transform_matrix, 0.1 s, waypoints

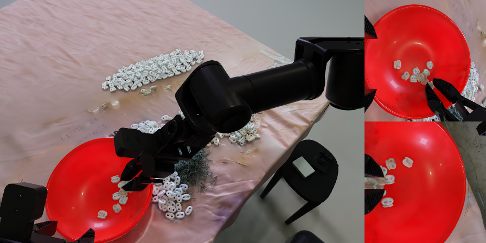R 529 201 63, 34 56 -76, 86 -52 0, 17. L 504 352 134, 26 -43 -87, -85 -52 1, 70. Camera 265 279 722, 37 -38 -85, -73 -69 -1
right matrix: 0.393 0.856 0.338 0.529 0.648 -0.518 0.559 0.201 0.653 0.000 -0.758 0.063; gripper: 0.017
left matrix: 0.456 -0.852 0.256 0.504 -0.737 -0.523 -0.428 0.352 0.499 0.006 -0.867 0.134; gripper: 0.070

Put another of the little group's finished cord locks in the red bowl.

right matrix: 0.393 0.855 0.338 0.531 0.652 -0.518 0.554 0.205 0.649 0.003 -0.761 0.051; gripper: 0.011
left matrix: 0.453 -0.854 0.256 0.504 -0.739 -0.521 -0.427 0.352 0.498 0.004 -0.867 0.134; gripper: 0.069
